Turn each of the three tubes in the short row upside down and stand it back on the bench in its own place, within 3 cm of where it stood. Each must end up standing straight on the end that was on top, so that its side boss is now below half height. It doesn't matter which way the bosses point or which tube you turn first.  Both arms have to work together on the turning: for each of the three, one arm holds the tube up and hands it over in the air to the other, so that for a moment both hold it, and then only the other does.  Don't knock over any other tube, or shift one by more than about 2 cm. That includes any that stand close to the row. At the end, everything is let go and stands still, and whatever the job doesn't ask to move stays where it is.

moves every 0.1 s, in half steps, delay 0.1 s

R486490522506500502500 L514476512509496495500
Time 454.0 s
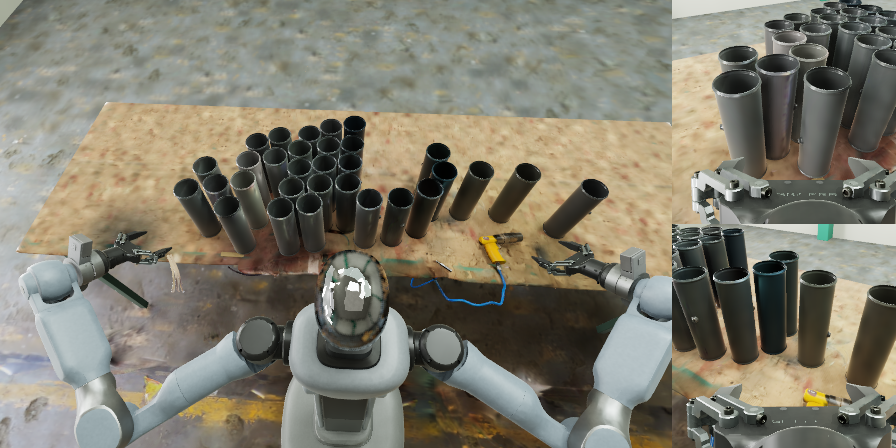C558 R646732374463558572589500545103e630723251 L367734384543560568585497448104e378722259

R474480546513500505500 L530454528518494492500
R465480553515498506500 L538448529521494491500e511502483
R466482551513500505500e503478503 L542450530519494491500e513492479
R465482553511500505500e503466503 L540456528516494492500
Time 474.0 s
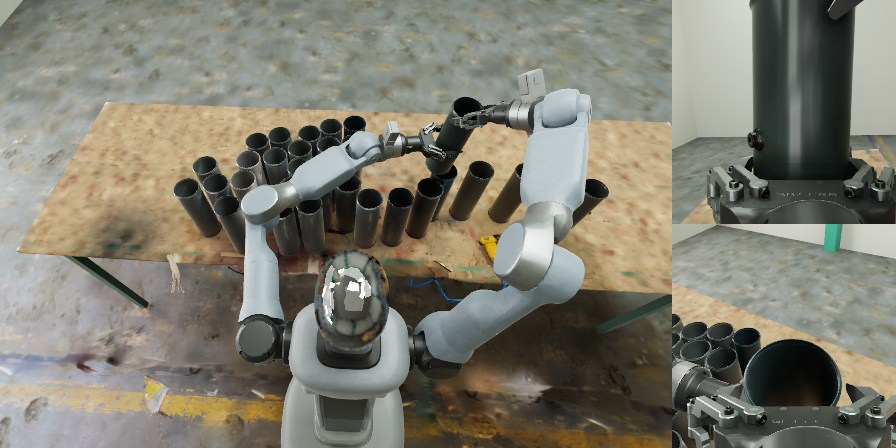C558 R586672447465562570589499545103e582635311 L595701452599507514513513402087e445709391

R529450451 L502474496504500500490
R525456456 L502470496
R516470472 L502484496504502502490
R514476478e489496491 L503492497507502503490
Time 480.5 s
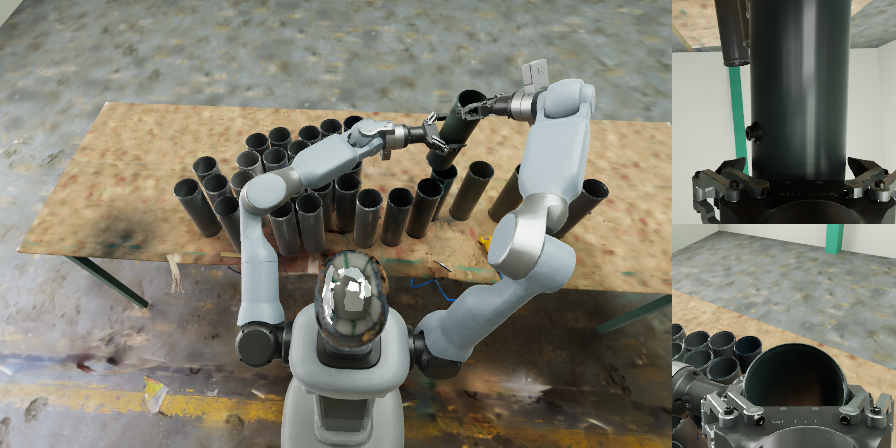C558 R585670453463561570589502545088e581636317 L596690451599503516484487598103e447683384

R500496500 L472504495
L442500489
L436494493
L442496484
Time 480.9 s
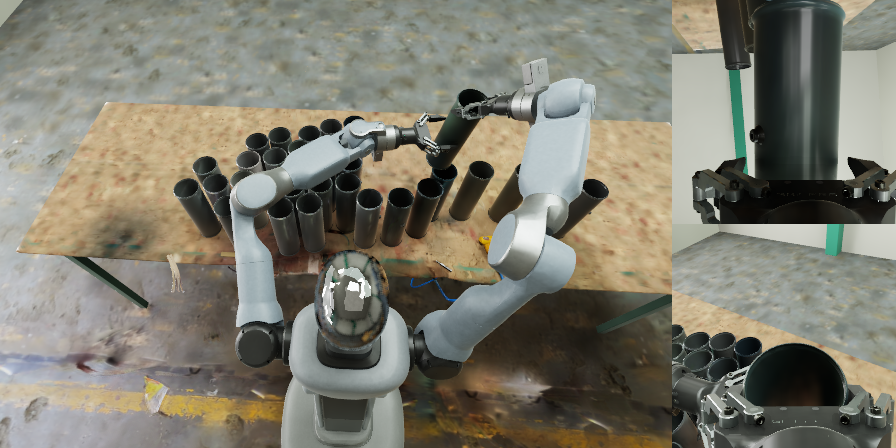C558 R585670453463561570589502545088e581636317 L586690451599503517484487598103e440682382

L439498481
L430494486
L458496487
R507512520 L460498486e459508489
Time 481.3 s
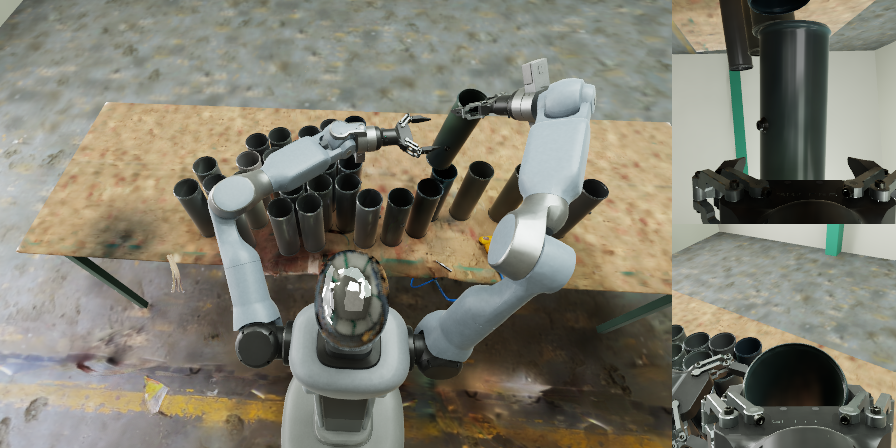C558 R585670453463561570589502545088e581636318 L574690449599503517484487598103e428681379

R514526538500502496490e500510537 L444498483e446508484
R517538548500502494490e503512545 L426494491
R511526531 L457498489
R509510541 L489500491
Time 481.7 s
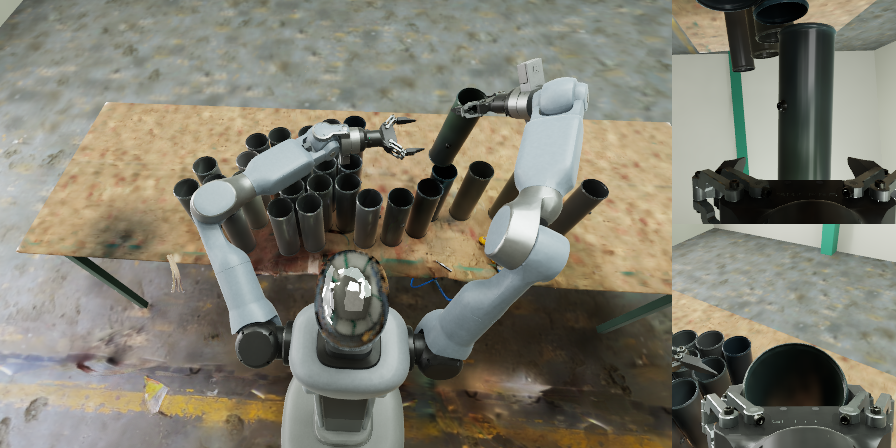C558 R588675460465561571589499545088e582638325 L562689447599503517484487598103e420682376

R511502561 L503500493
R512502566
R514506560
R513508557
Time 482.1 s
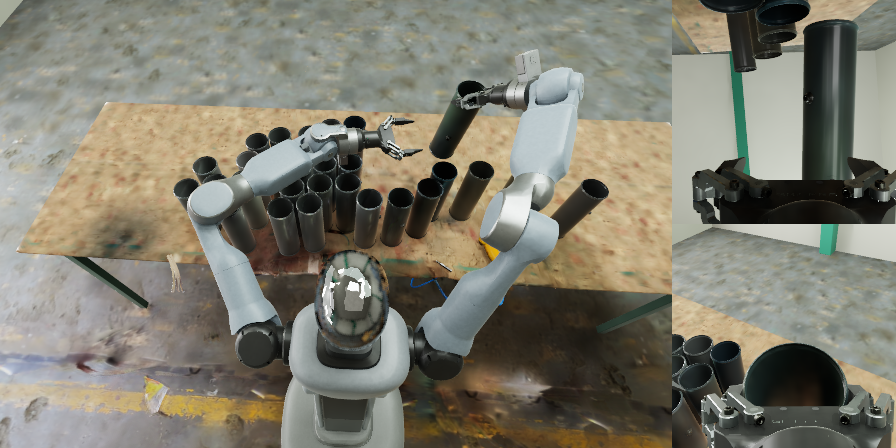C558 R590675472465561571589499545088e583643335 L562689446599503516484487598103e419681376

R505534539498502499490
R499556523496504498490
R494572515494504500490
R488580514492504499490
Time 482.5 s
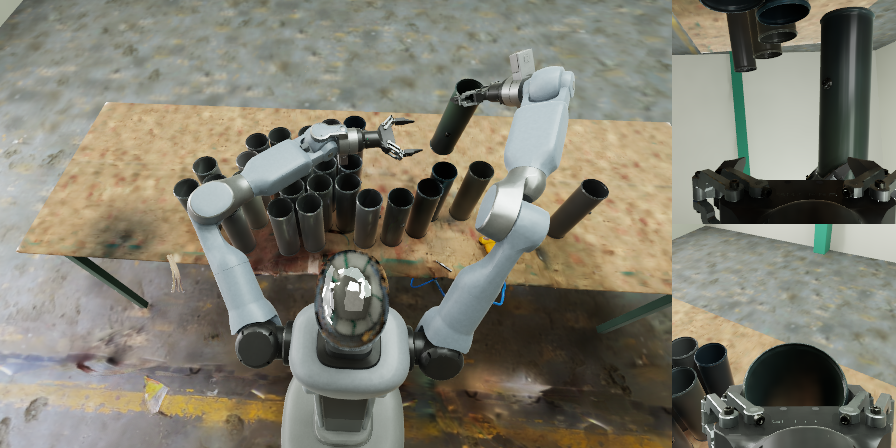C558 R591683478468562571591498542088e584646341 L563689446599503516485487598103e419681376

R488580512492504499490
R486578512494506500490
R489580511492506499490e506506507
R489582511491506496490e507508509
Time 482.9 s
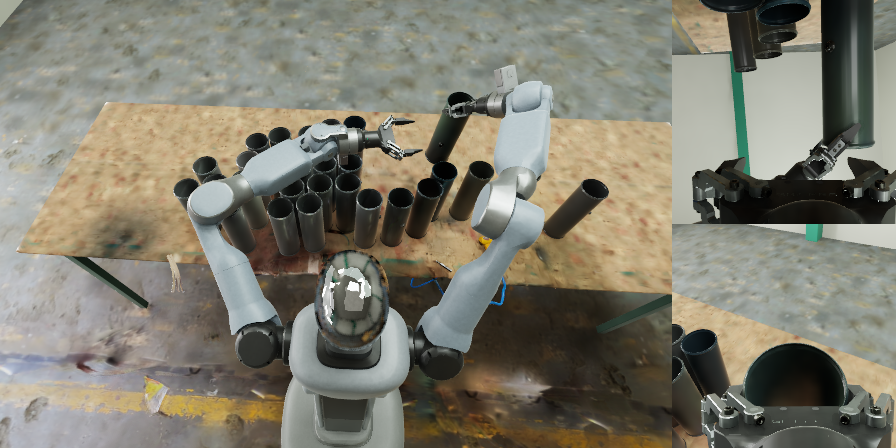C558 R590700482473566570593498538088e583647343 L563689446599503516485487598103e419681376

R491552507
R492552503496502500490
R495562507496504500490
R493584506492506499490
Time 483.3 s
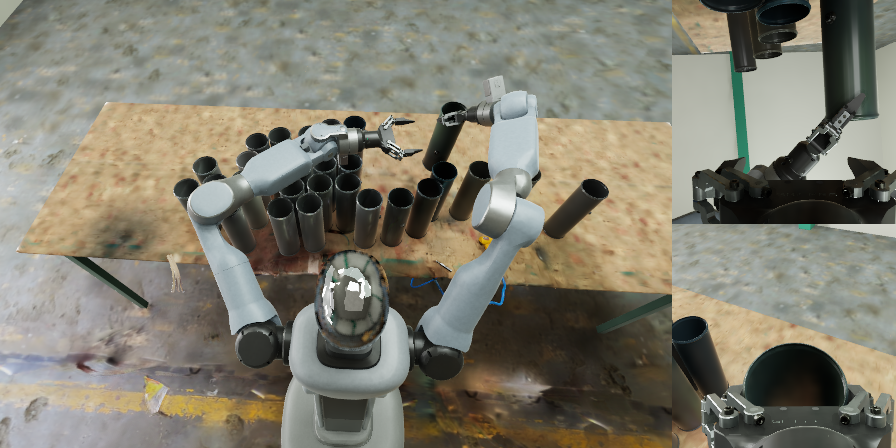C558 R589709483475568569594499535088e583648345 L563689446599503516485487598103e419681376

R493556501494504498490
R493552501494502498490
R498562504496504498490e516512509
R496584500494506500490e521516511
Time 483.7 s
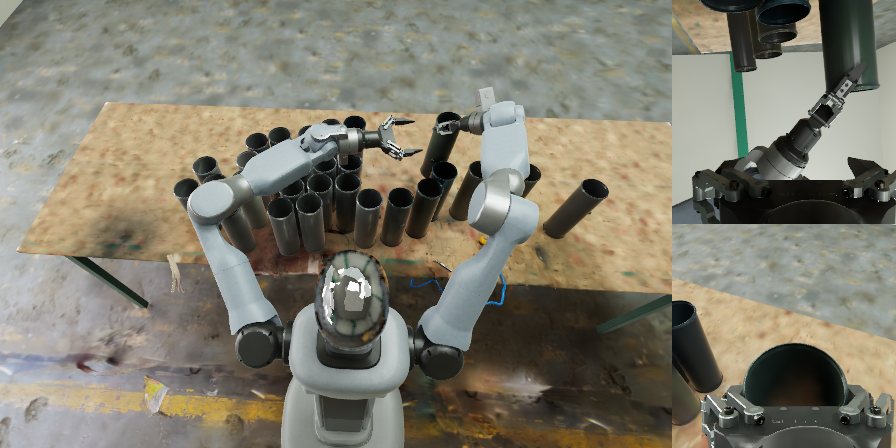C558 R589720485479570568595498532088e583650347 L563689446599503516485487598103e419681376

R495558496495504502490
R493552497
R497562501498502499490
R500580496
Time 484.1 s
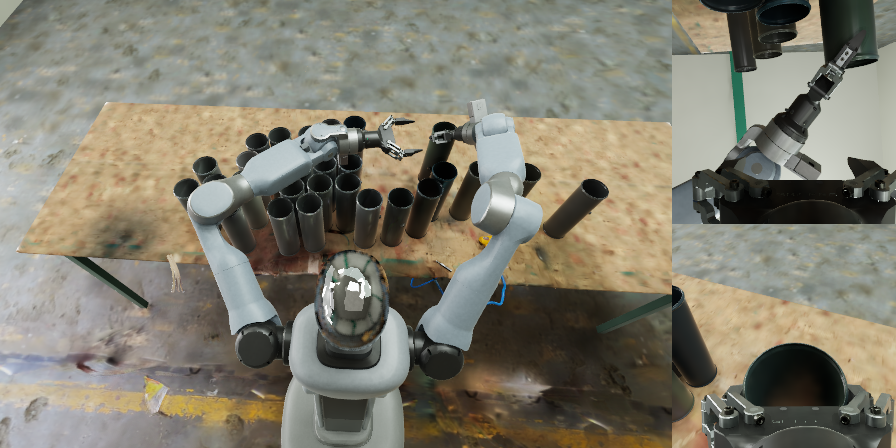C558 R589732485480571568596499529088e586652349 L563689446599503516485487598103e419681376

R496558494e521514507
R497542497e525512502
R496538498
R495544496
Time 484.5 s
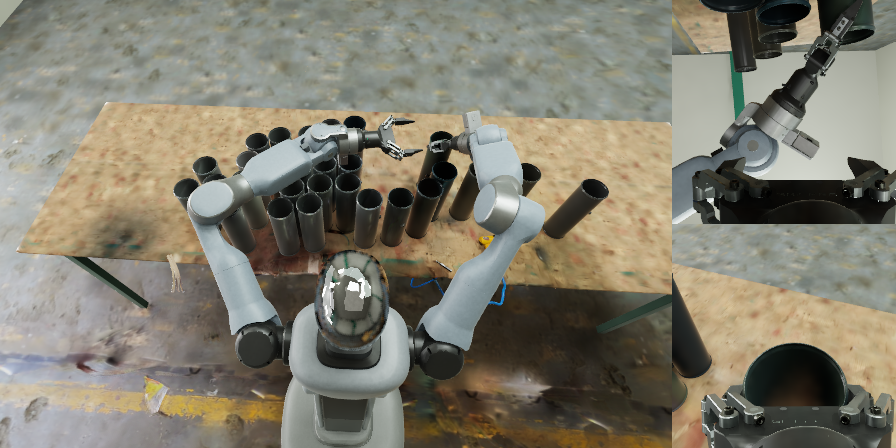C558 R589742485481572567596499529088e589655351 L563689446599503516485487598103e419681376

R497536497
R497528497
R497524497
R497522497
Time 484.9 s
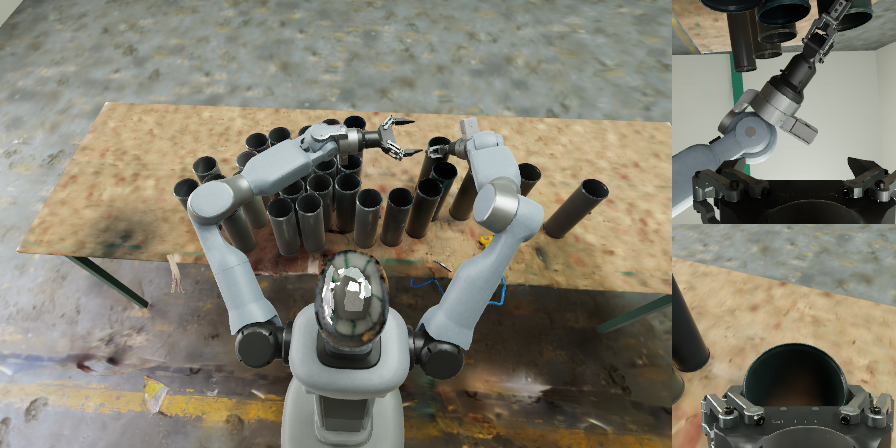C558 R589746485481572567596499529088e590656352 L563689446599503516485487598103e419681376

R499520497e513508501
R499518497e513508499
R497518497
R494518498
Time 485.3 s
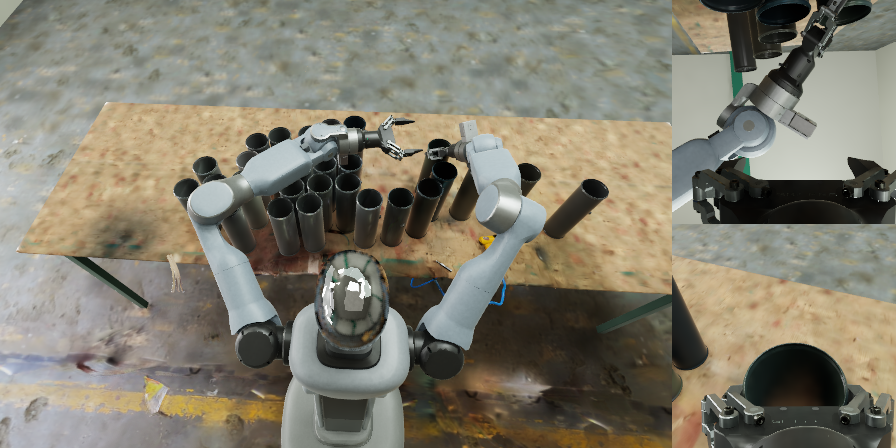C558 R589749485481572567596499528088e591657352 L563689446599503516485487598103e419681376

R496514498
R499510497
R499506497
R497506497
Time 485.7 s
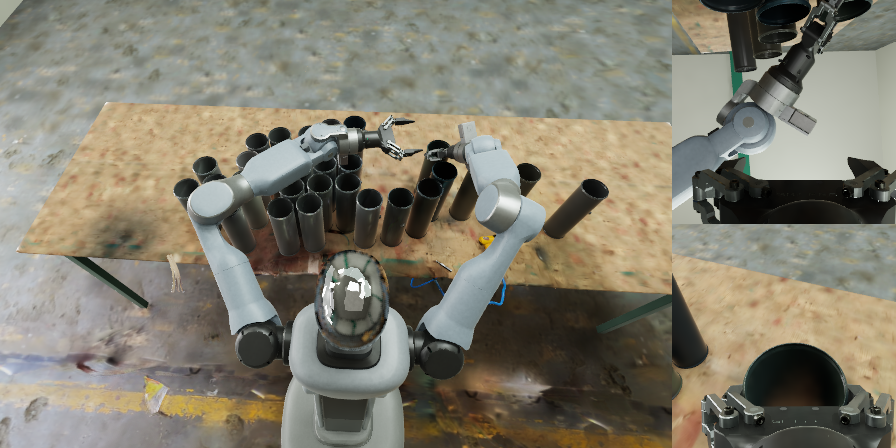C558 R589750485481572567596499529088e591658353 L563689446599503516485487598103e419681376

R498506499
R498504499
hold
hold
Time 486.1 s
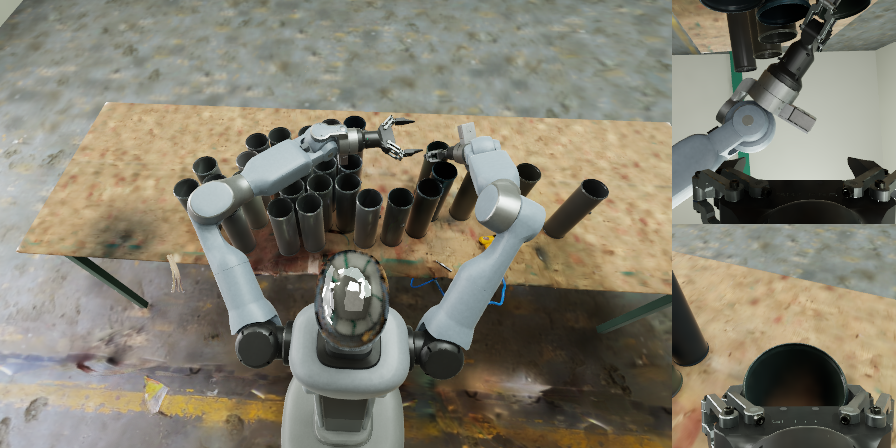C558 R589751485480572566596499529088e591658353 L563689446599503516485487598103e419681376

hold
R500498500500500500516
R500498500500500500516
R500498500500500500514
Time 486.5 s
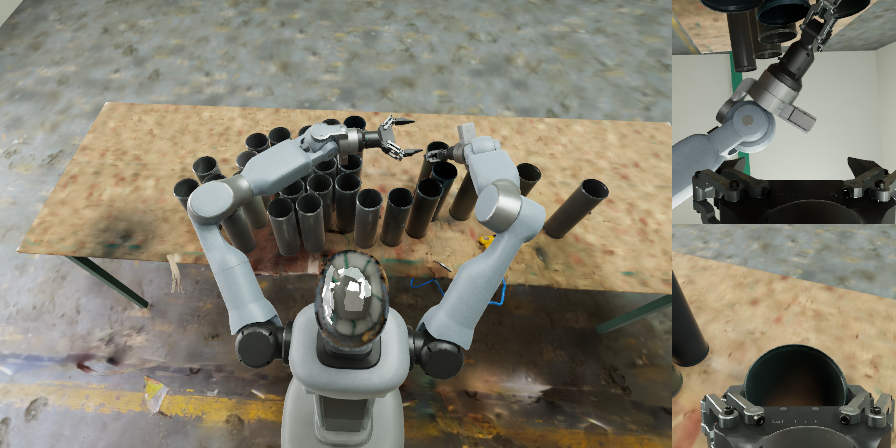C558 R588749485480571567596499529098e591658353 L563689446599503516485487598103e419681376

R502510496498500499505
R502512494
R500510496
R502508496
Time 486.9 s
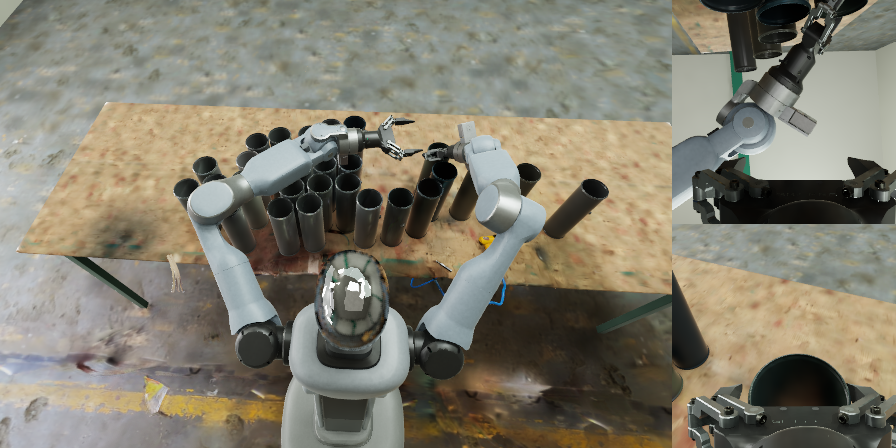C558 R588750485480572567596499529103e591657351 L563689446599503516485487598103e419681376

R510478472
R518448447
R518422432
R513424423500500500500
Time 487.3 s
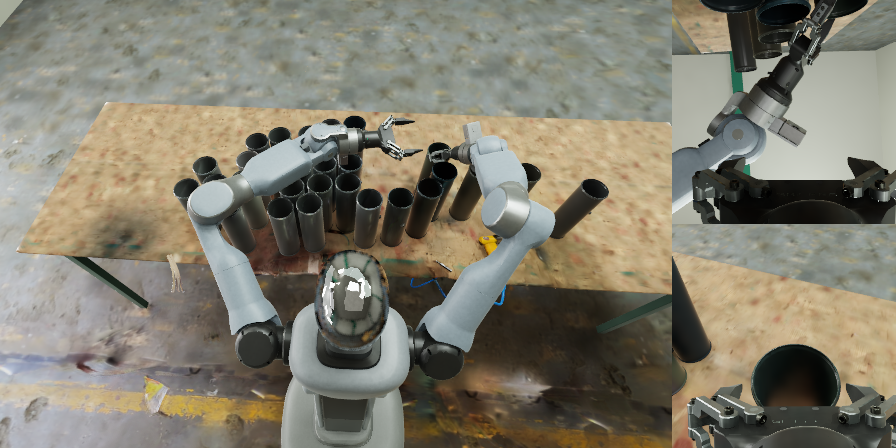C558 R591741476481572567596498529103e592652343 L563689446599503516485487598103e419681376

R500452422497500501492
R487474427497500501492e515472428
R481492427496500500494e516478431
R483492458
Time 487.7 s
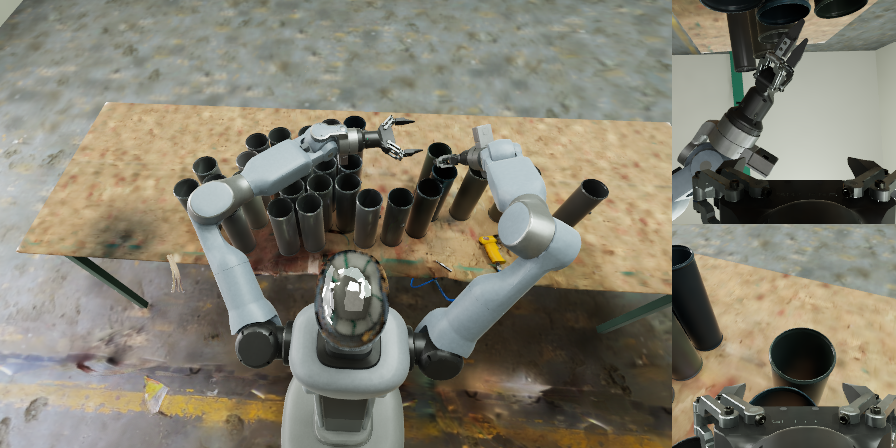C558 R591735461482574565596499528096e594644329 L563689446599503516485487598103e419681376

R481494457
R481496440498500499500
R475494429
R484498454
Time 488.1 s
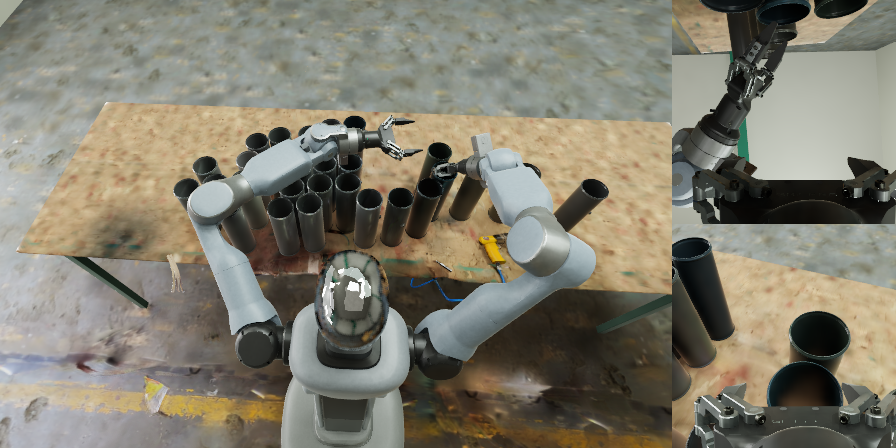C558 R587734450482574564596499529095e594641319 L563689446599503516485487598103e419681376

R484498454498500499500
R481496442
R477494436498500499500
R484498454
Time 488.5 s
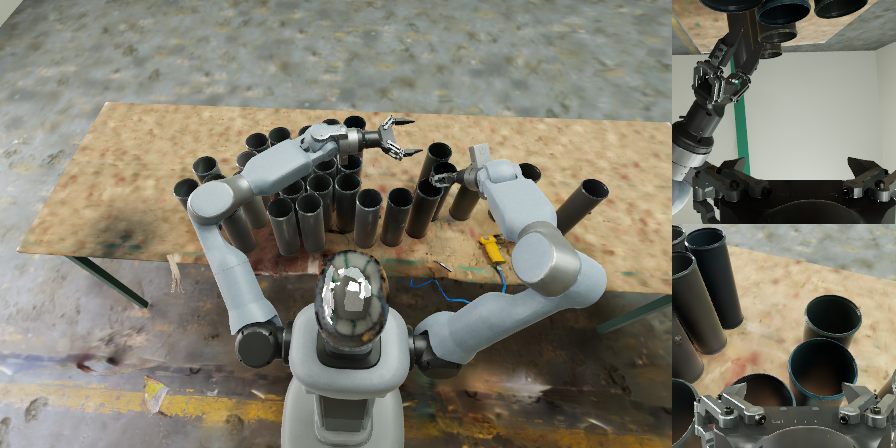C558 R584733439482575563596499528095e592639310 L563689446599503516485487598103e419681376

R487496464
R489498465497500501500
R488498467
R489496474
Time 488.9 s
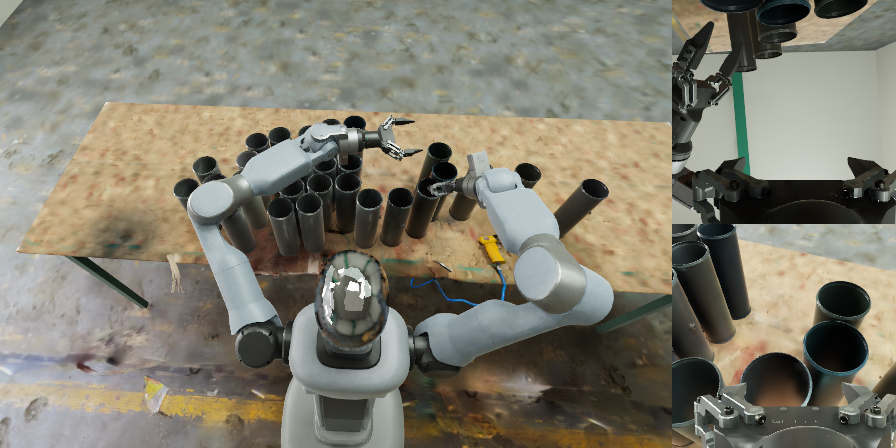C558 R581733433482576562596499528095e591637303 L563689446599503516485487598103e419681376

R492496477
R494498482
R495498485
R496496488e482492490
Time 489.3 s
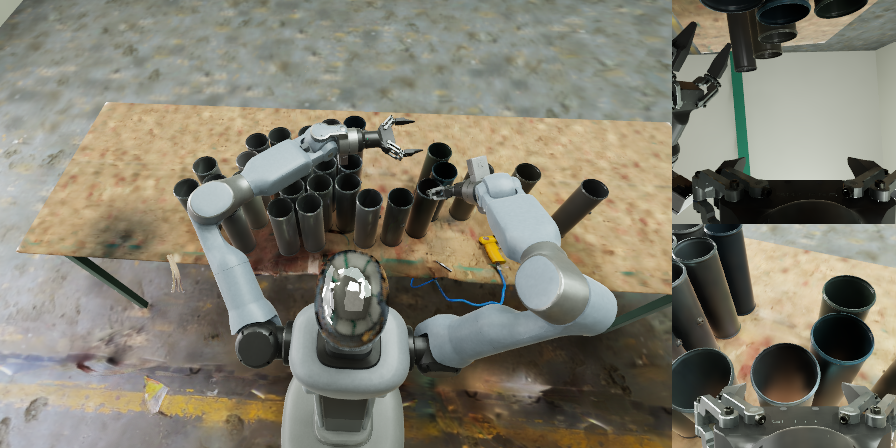C558 R580733429482576562596499529095e590637299 L563689446599503516485487598103e419681376

R496496490e479492493
R496498490
R494498489500498500500
R495496491
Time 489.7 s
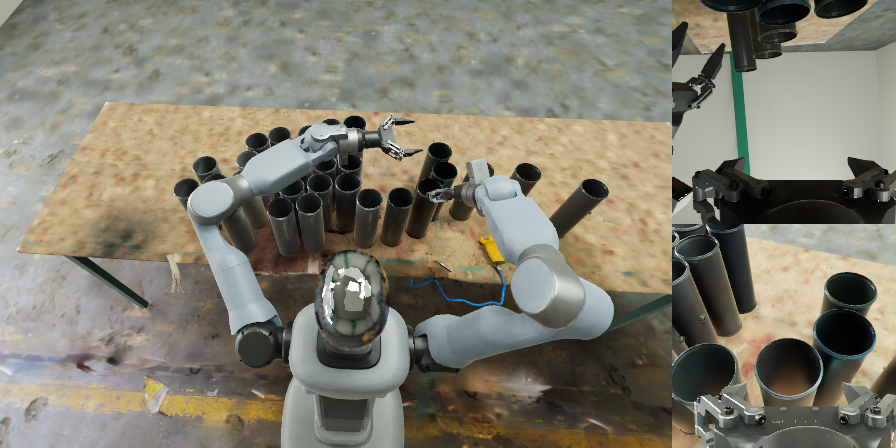C558 R579733427482576562596499529095e588636298 L563689446599503516485487598103e419681376

R497496497
hold
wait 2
R496522516504500502500
R491548533510500502500
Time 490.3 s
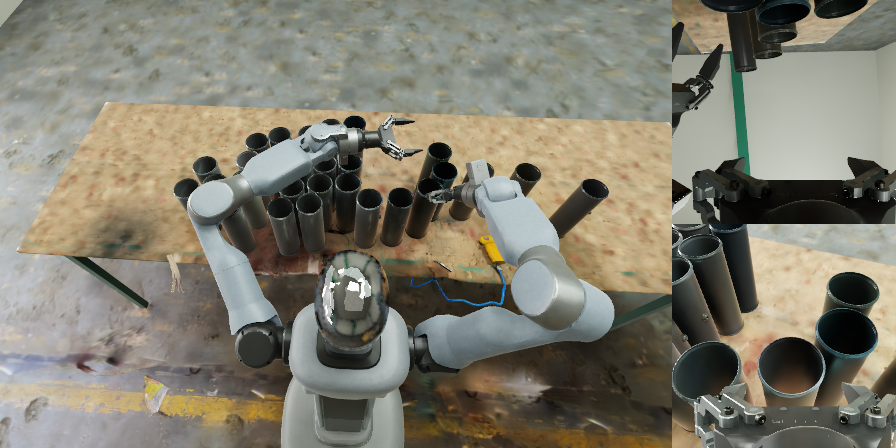C558 R579733428482575564596498529095e589636299 L563689446599503516485487598103e419681376

R488558530507500503500
R483554530
R484552543
R488546540501500503500e524518558
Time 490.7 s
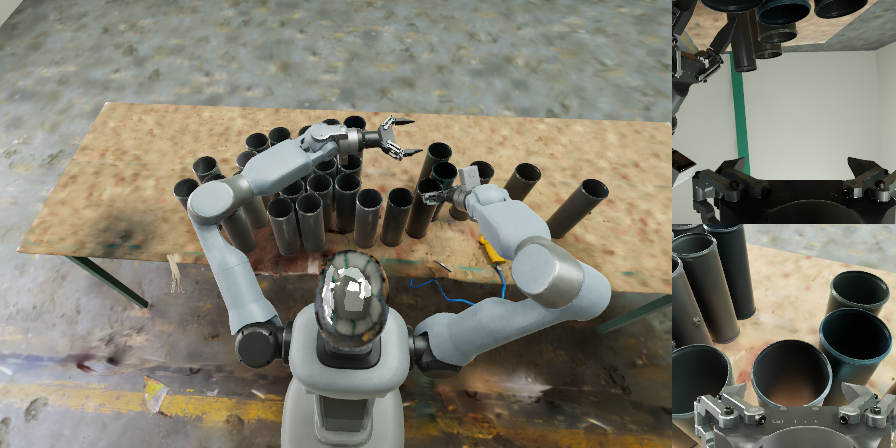C558 R576746436481572566596499529095e592639310 L563689446599503516485487598103e419681376

R491538533e522518546
R489534532
R493520521500500500460
R499506508500500500460
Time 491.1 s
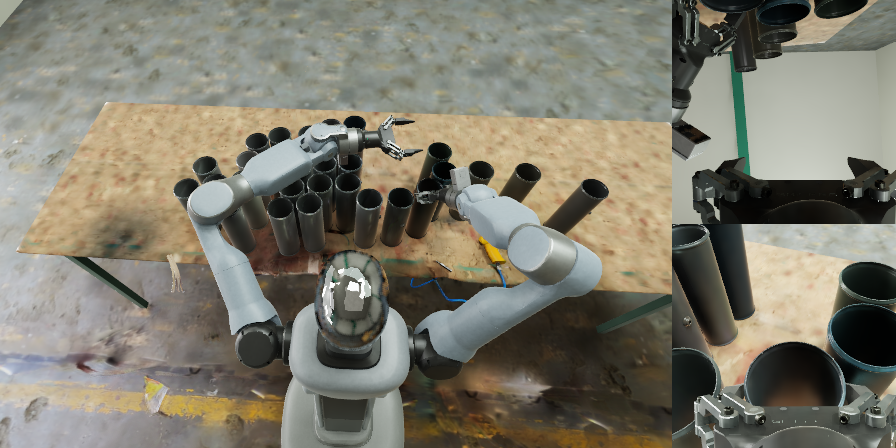C558 R575752441480572566596499529087e594641317 L563689446599503516485487598103e419681376

R500498504503500499460
R500498504503500499460
R500498504500500500460
R499470502
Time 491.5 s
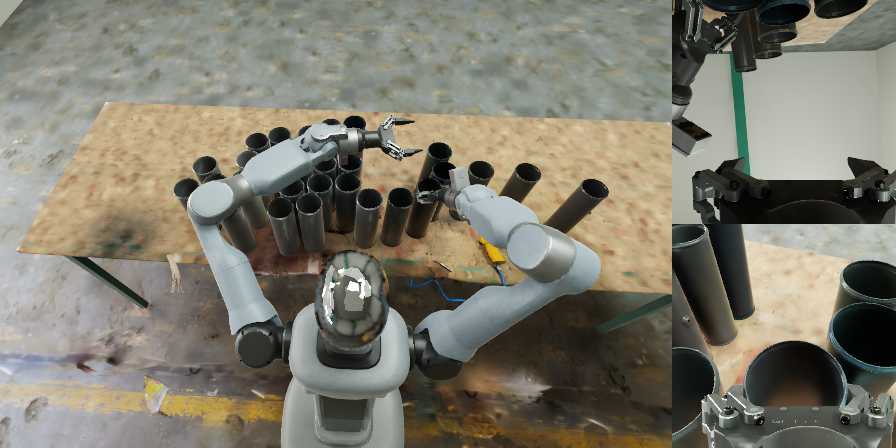C558 R575752441481573566596499529087e594640316 L563689446599503516485487598103e419681376

R498442499
R495416502
R495408507506500500490e499490450
R494410504506498500490e503494451
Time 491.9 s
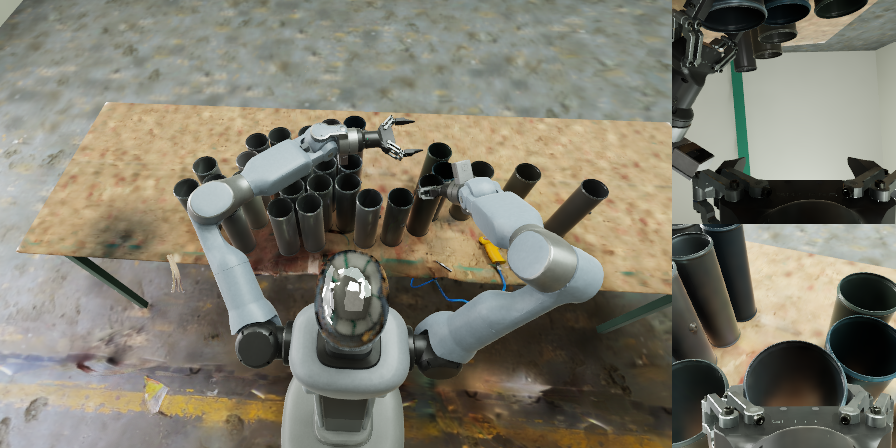C558 R574741439481574565596500529087e592639312 L563689446599503516485487598103e419681376

R495436507506498500490
R497434507506498500490 L493510486
R497426503504496502490 L486520472498500499500
R498406510506494500490 L480526466496500498500
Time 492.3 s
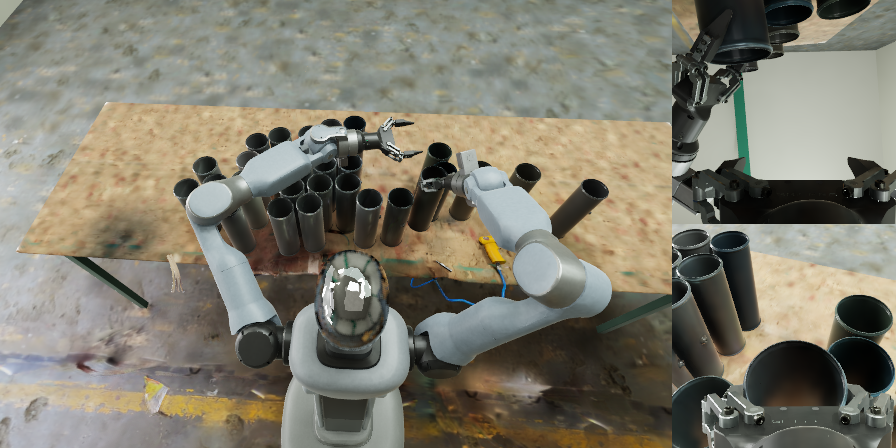C558 R574728438479573565595500531087e592638305 L561692442599502516484488598103e416682375

R500432511507496499490 L488518476
R499434508508496501490 L488516476498502499500
R497426501506494502490 L484518472
R500406504508492501490 L479526467496500498500
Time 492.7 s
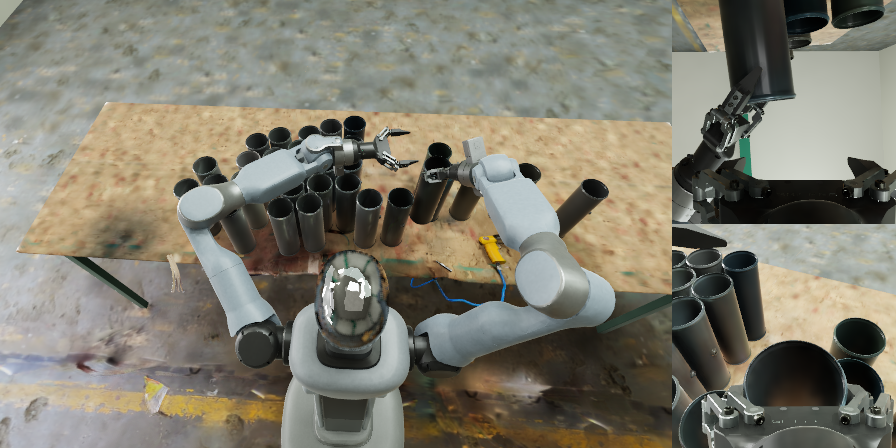C558 R574718438477572565594500534087e591637302 L558695438599502516485489598103e412683373

R500430506508494501490e475490487 L488518476
R500434504508496501490e470488490 L495518476
R503428497504494500490 L494522472498500499500
R504408500508494501490 L493528465
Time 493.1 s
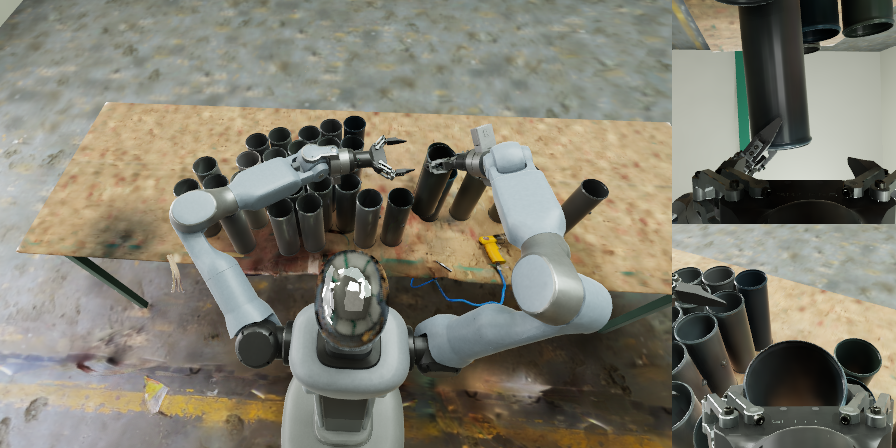C558 R574706437473571565592500539087e588636299 L556699432599502515485491598103e408684371

R502430505508496501490 L497518477498500499500
R499432502506496502490e473490493 L516510492
R500428496504494502490e467488495 L534504501496500498500
R506422500506496500490 L538502503
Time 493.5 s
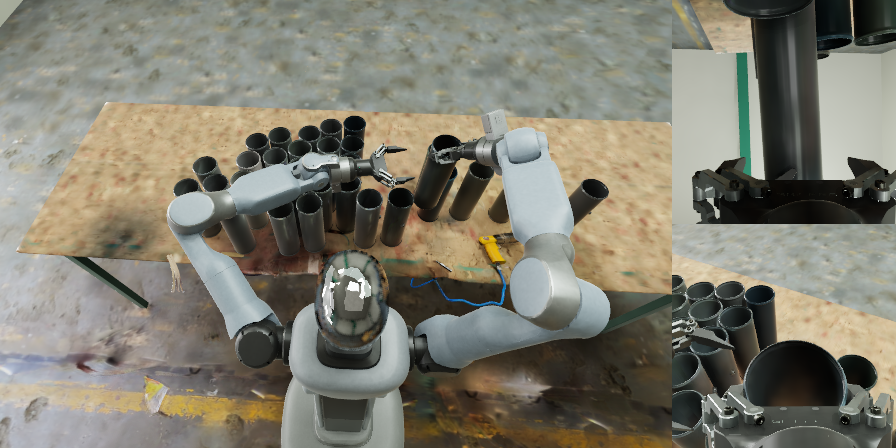C558 R574692436470569565591500542087e585635298 L561702429599502514486493599103e409685371

R507436499506498500490 L527500507
R502444501506498500490 L511498509
R500450500506498502490e476492501 L502498505
R497456501e471492503 L498496506
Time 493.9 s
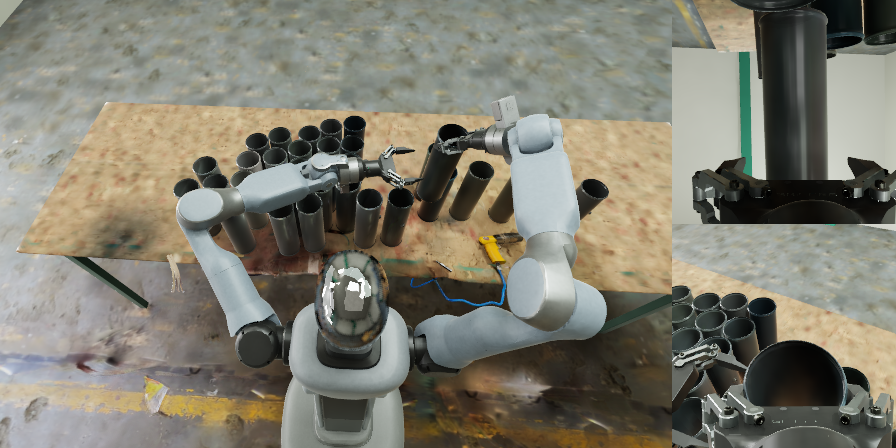C558 R574684436468568566590500543087e583634297 L563702429599502515486494599103e412684373

R501464503504498500490 L498498504
R502472501 L498498504
R502476501 L498498504
R499478502e481496505 L498498504
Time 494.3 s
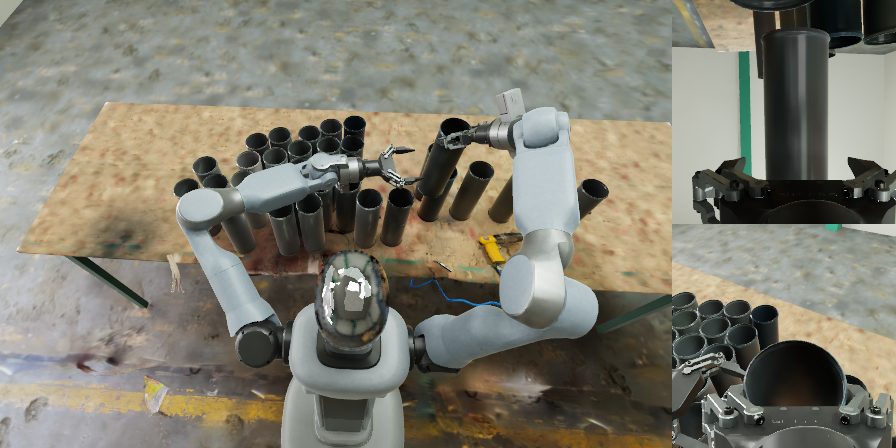C558 R575680436468568566590499544087e580633298 L563702429599502515485494599103e412684373

R499476502e478494506 L498498504
R499476502
R499478502
R497482501
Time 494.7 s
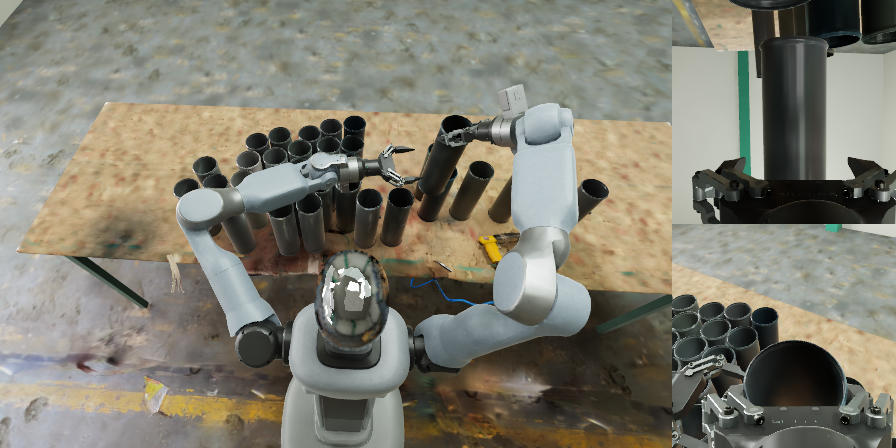C558 R575678436468568566590499544087e578633298 L563702430599501515485494599103e412685373

R497486501
R497488501
R497490501
R497490501
R497492501
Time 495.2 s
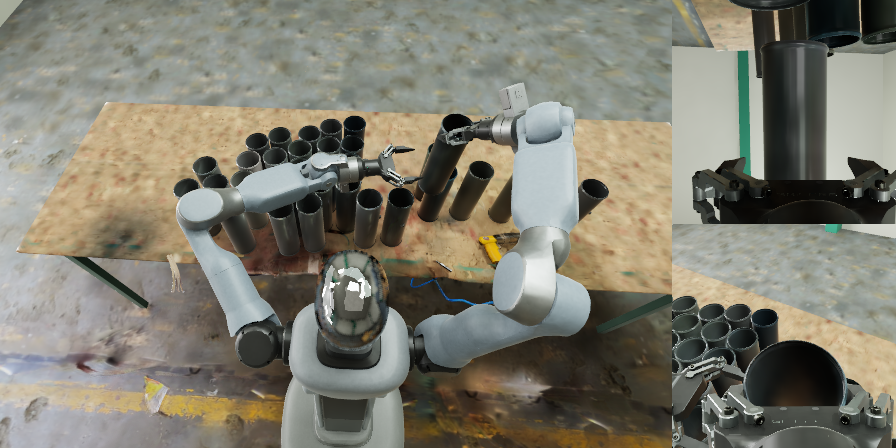C558 R575677436468567567590499544087e577633298 L563702430599501515485494599103e412685373

R498492499
R500494500
R500496500
hold
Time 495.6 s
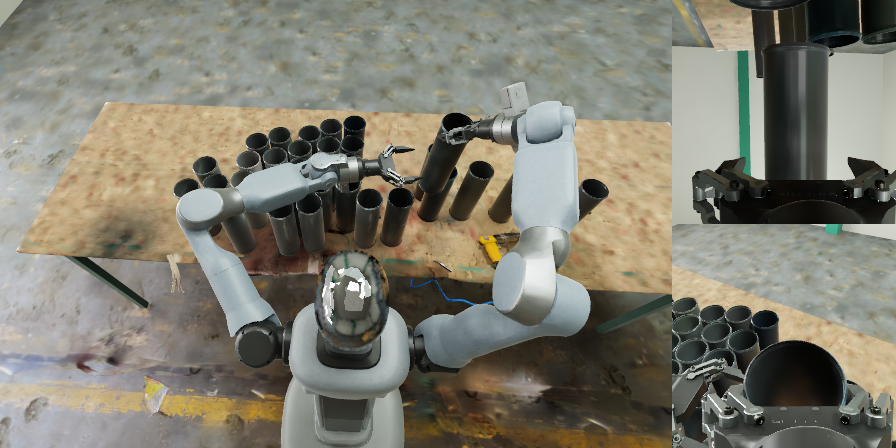C558 R575677436468567567590499544087e577633298 L563702430599501515485494599103e413684374

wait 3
L530498506498500499500
L557498513
L558502511
L554502516
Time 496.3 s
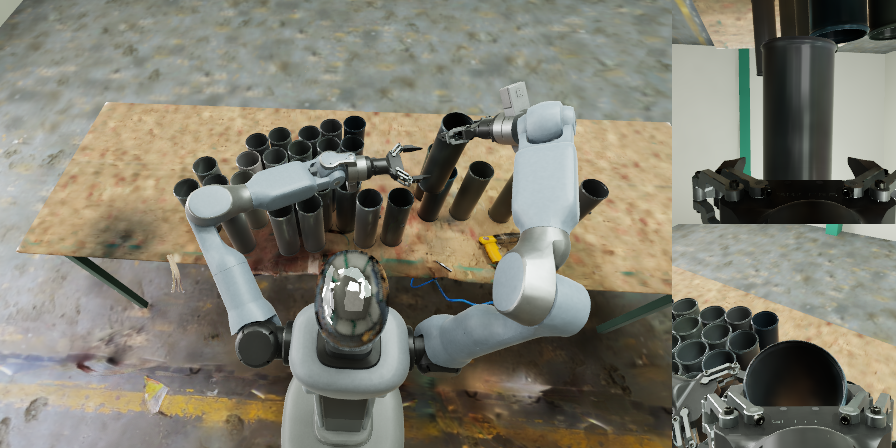C558 R575676436468567567590499544087e577633298 L573702432599501515485495599103e421684378

L563500515
L556500506
Re487498505 L544502510
Re487496505 L542502513
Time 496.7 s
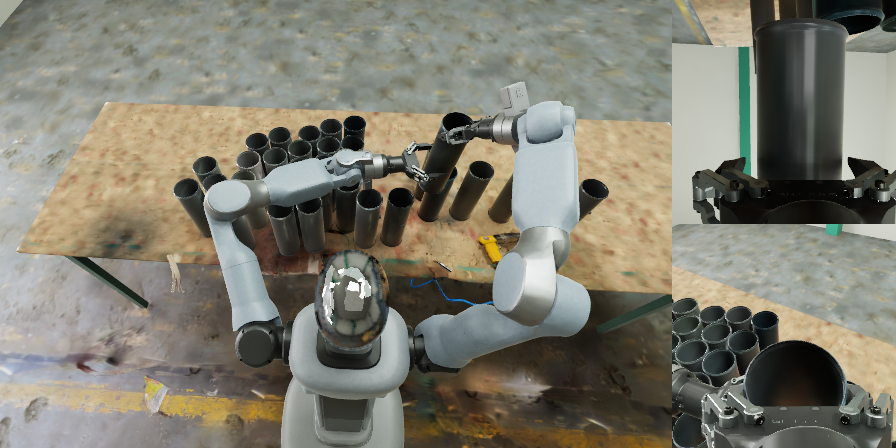C558 R574676436467566567590499544087e577633298 L583701434599501515485494599103e428685381

L528502505498500499460
R502504501 L507500503498498499460
L498502504500498500460
L498502504500500500460
